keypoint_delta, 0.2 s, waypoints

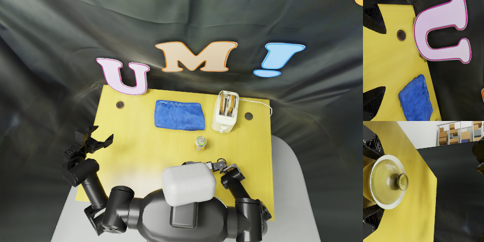R 4 1341 135, -95 26 -18, -18 0 98, 76. L -399 1134 355, 38 56 73, 88 1 -47, 92. Camera 1384, 1 94 34, 100 -1 0

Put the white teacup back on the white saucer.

R499505501498500511502499490
